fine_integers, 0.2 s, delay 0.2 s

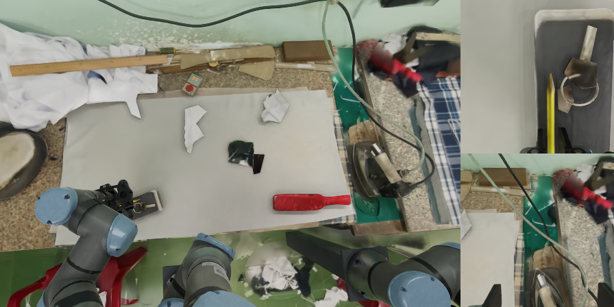R 376 -371 435, 50 -1 -87, -1 -100 1, 88. L 290 509 48, 0 -1 -100, -96 -27 1, 16. Camera 268 184 850, 21 -6 -98, -8 -100 4
37597,-37115,43485,30234,-158,8094,8759,28960,50855,4783,24997,-18876,15,1596

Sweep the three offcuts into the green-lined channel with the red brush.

37598,-37115,43486,30234,-158,8094,8760,28877,49762,6725,25154,-18675,44,1979
